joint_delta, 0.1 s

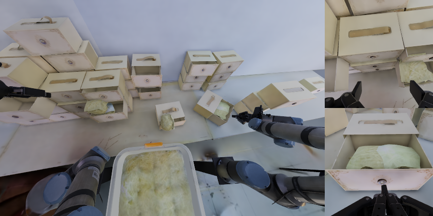R joints -122 -101 -138 -21 136 -77, 382 -644 92, 48 55 -68, 75 -66 0, 0. L joints -44 -52 -110 -87 71 43, 366 541 435, 47 2 -88, 1 -100 -2, 88. Camera 89 17 785, 49 -6 -87, -5 -100 4

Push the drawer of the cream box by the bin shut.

R517501496520497524501
